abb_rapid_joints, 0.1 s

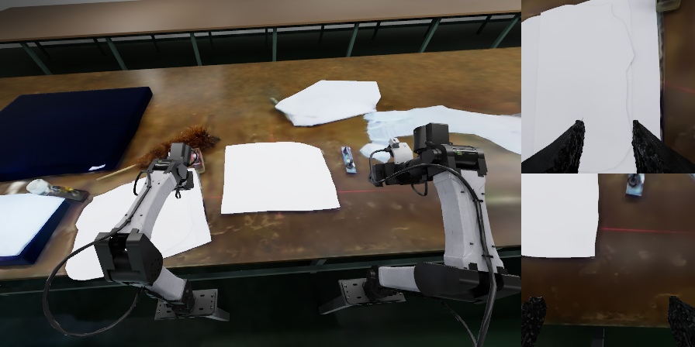R joints -12 77 98 -83 -7 -11, 280 -368 316, 47 2 -88, 1 -100 -2, 94. L joints -6 93 86 -59 -26 -11, 382 367 216, 40 40 -82, 24 -92 -32, 40. Camera -97 47 857, 62 -1 -78, -6 -100 -3
T_ROB_R: MoveAbsJ [-12.4,77.2,97.9,-83.2,-6.6,-11.2], vmax, fine, tool0;
T_ROB_R: g_MoveTo 94.0;
T_ROB_L: MoveAbsJ [-6.0,93.3,86.0,-59.1,-25.8,-10.7], vmax, fine, tool0;
T_ROB_L: g_MoveTo 39.7;

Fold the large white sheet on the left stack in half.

T_ROB_L: MoveAbsJ [-5.7,94.0,86.8,-61.2,-24.4,-10.9], vmax, fine, tool0;
T_ROB_L: g_MoveTo 40.3;
